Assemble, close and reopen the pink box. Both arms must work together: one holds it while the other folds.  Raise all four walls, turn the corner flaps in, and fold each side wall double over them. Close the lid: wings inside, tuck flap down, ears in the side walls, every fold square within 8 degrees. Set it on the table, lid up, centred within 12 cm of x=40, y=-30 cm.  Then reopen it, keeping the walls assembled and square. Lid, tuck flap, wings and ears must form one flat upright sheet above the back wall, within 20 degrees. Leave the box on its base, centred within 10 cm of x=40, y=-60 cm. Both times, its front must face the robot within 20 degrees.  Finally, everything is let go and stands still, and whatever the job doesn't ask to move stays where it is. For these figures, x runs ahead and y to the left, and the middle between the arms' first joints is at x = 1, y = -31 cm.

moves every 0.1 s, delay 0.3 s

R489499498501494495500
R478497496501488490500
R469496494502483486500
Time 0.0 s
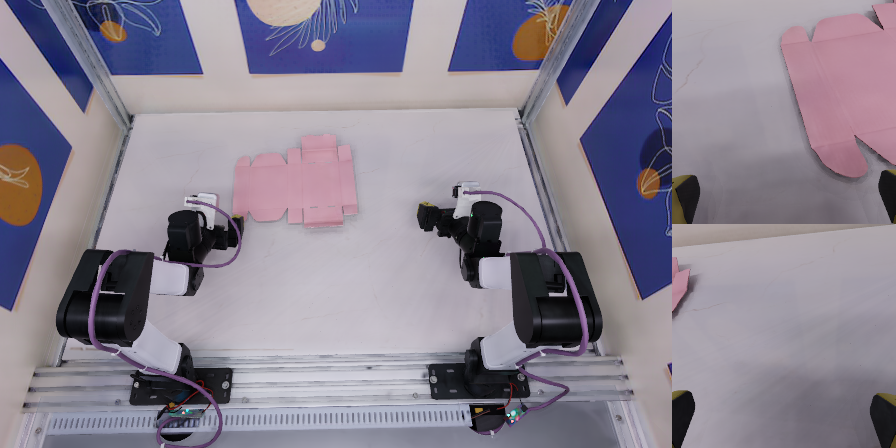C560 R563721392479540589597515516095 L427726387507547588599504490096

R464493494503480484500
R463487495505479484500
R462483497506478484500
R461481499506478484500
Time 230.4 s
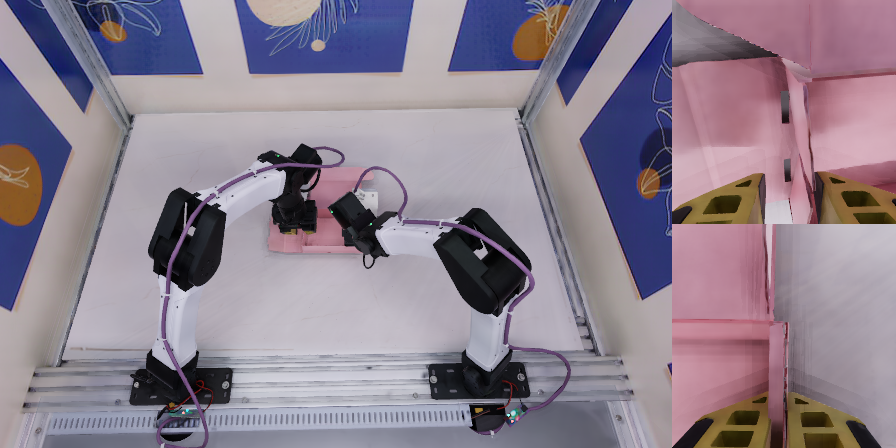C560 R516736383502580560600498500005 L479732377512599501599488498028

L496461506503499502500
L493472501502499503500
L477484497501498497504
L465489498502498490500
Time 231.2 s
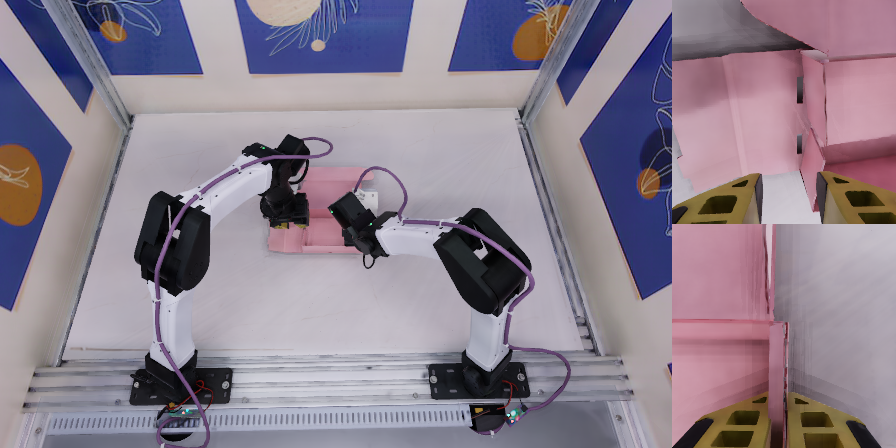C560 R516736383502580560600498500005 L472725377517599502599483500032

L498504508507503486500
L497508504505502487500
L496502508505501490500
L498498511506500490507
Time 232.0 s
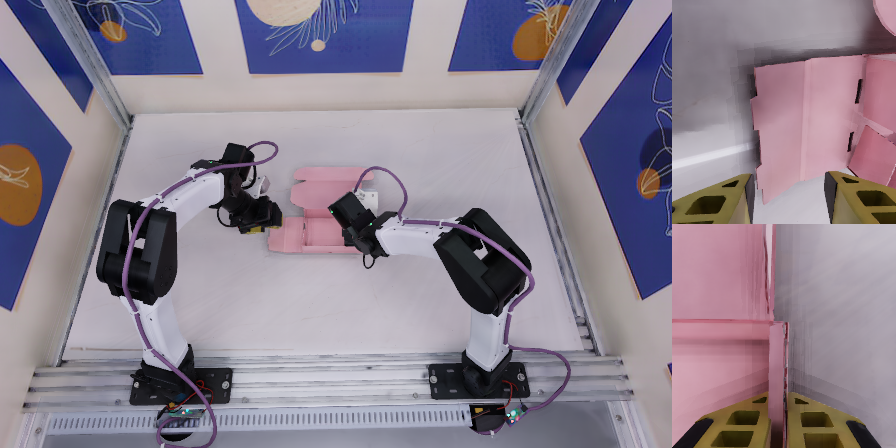C560 R516736383502580560600498500005 L460729378540591508592460502041

L496498507505500493500
L496498506504499493500
L498496506504500495500
L500494506504500496500
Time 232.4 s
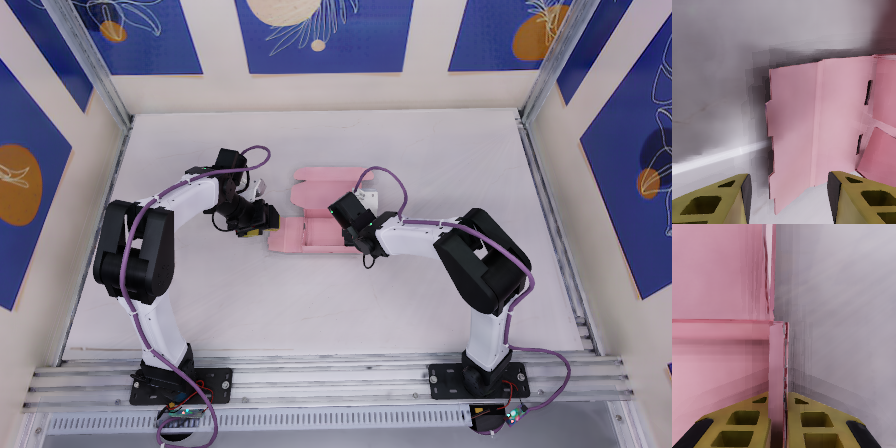C560 R516736383502580560600498500005 L459731378544589509589455501042

L501493506503500497500
L501493505503500497500
L500494504502499498500
L500494504502499498500
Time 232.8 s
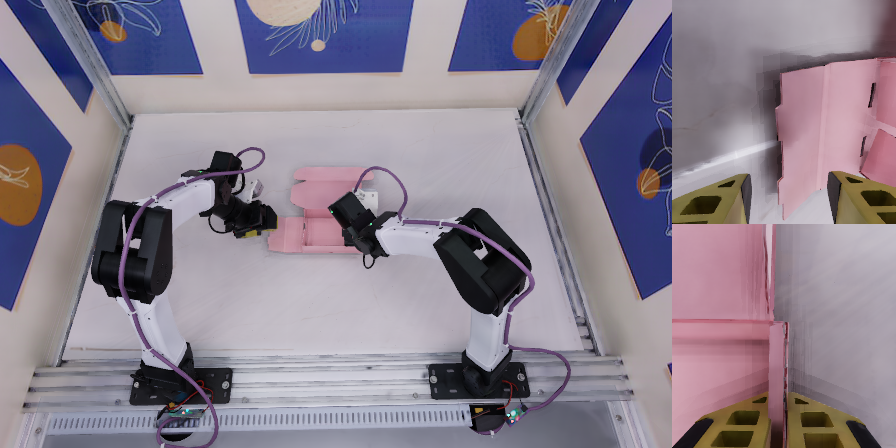C560 R516736383502580560600498500005 L458732378547588510588452501042

L499494503
L499495503
L500497502
hold
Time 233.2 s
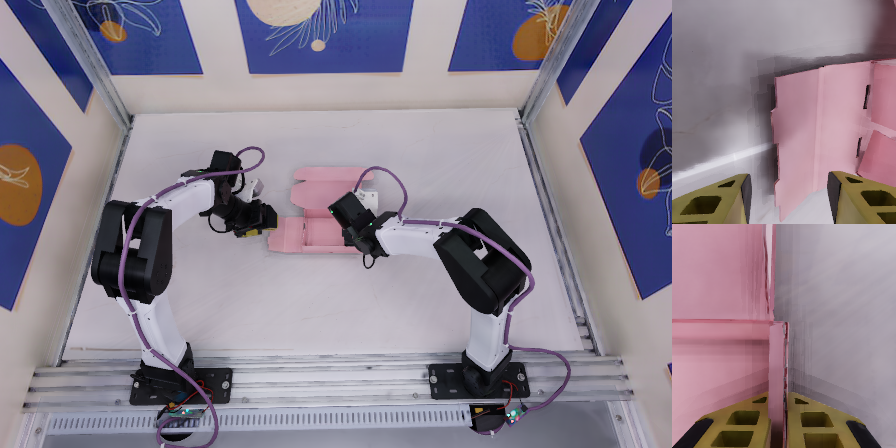C560 R516736383502580560600498500005 L458731379548587511587451500042

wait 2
L503509500500500502500
L507519500500500504500
L506519500500500504500
L503517499499499504500
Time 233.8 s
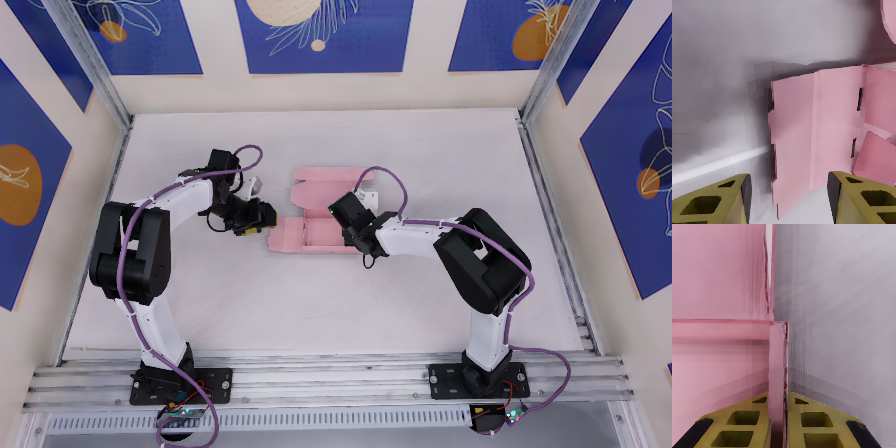C560 R516736383502580560600498500005 L458730379549586512587451500042

L506515499498499504500
L509515498497499505500
L514515496497499505500
L515515497497499504500
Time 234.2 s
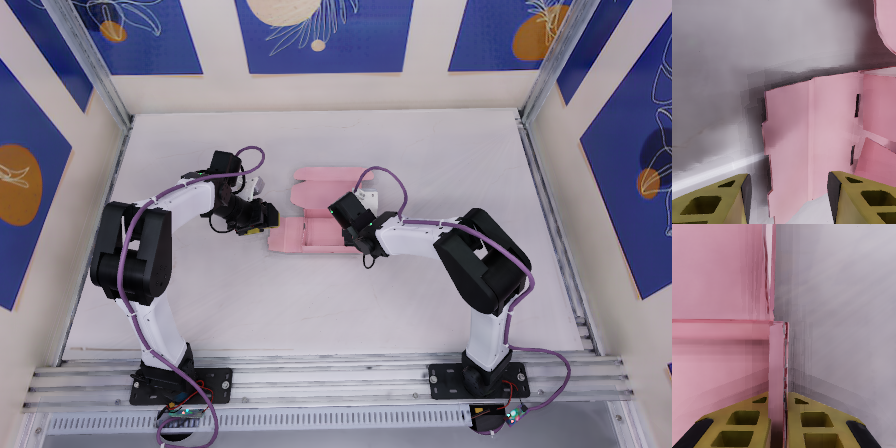C560 R516736383502580560600498500005 L460731380550586515587450498042

L511512499497499500500
L507509500497498496500
L505507499496498490495
L507506497496499484495
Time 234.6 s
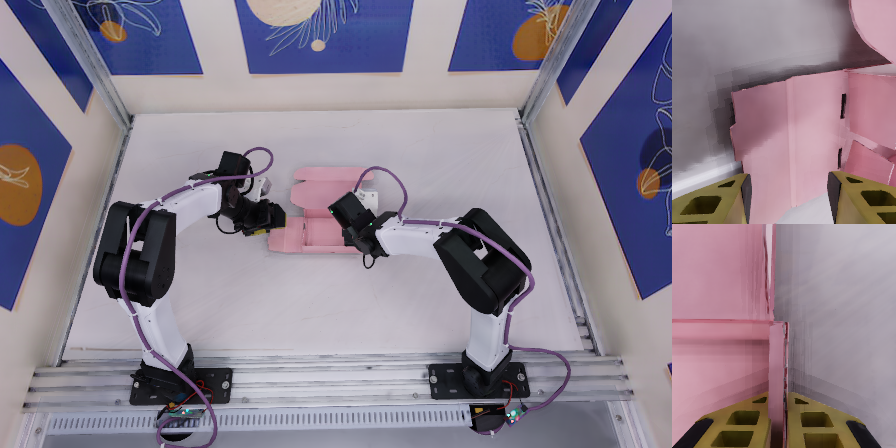C560 R516736383502580560600498500005 L464731380550586514587450497042

L503510497496499484494
L500511499496500487494
L502511500497500491494
L502514499497501492494
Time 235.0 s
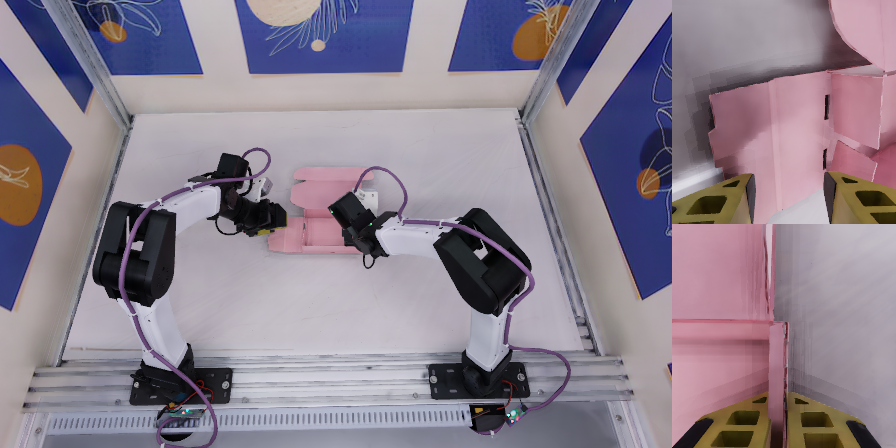C560 R516736383502580560600498500005 L465731379557581514582442498038

L500518497496501493494
L498519496496501494494
L499517496496501496494
L501514496497501498494
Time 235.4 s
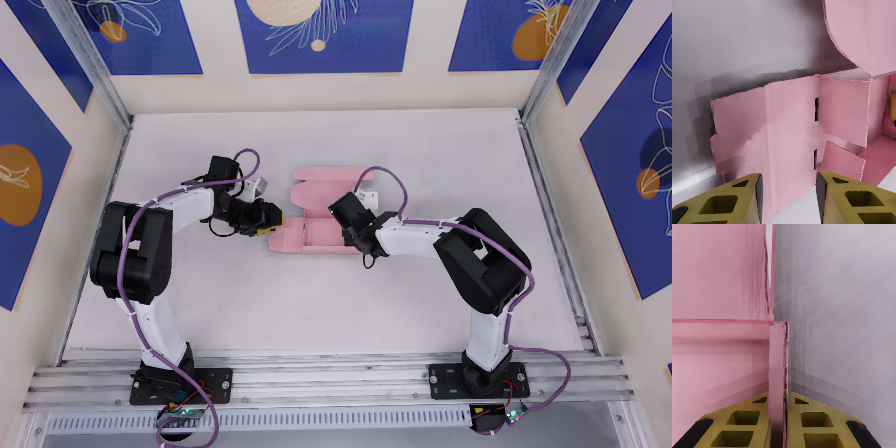C560 R516736383502580560600498500005 L465730380565574515575434499029

L502513497498502499494
L501514496497502500494
L501514496497501500494
L500513496497501500494
